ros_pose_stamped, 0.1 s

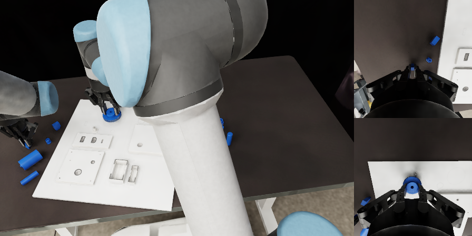R 553 122 45, 0 0 -100, -27 -96 0, 31. L 476 383 33, 0 0 -100, -25 -97 0, 9. Camera -127 -14 708, 67 -8 -74, -15 -99 -2
right_pose: {position: {x: 0.5530, y: 0.1221, z: 0.0455}, orientation: {x: 0.991, y: -0.135, z: -0.001, w: 0.000}}
right_gripper: {position: 0.0309}
left_pose: {position: {x: 0.4759, y: 0.3826, z: 0.0328}, orientation: {x: -0.992, y: 0.126, z: -0.002, w: 0.000}}
left_gripper: {position: 0.0092}

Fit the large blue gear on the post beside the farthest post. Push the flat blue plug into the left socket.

right_pose: {position: {x: 0.5535, y: 0.1212, z: 0.0428}, orientation: {x: 0.991, y: -0.135, z: -0.001, w: -0.001}}
right_gripper: {position: 0.0000}
left_pose: {position: {x: 0.4760, y: 0.3826, z: 0.0328}, orientation: {x: -0.992, y: 0.127, z: -0.003, w: 0.001}}
left_gripper: {position: 0.0002}
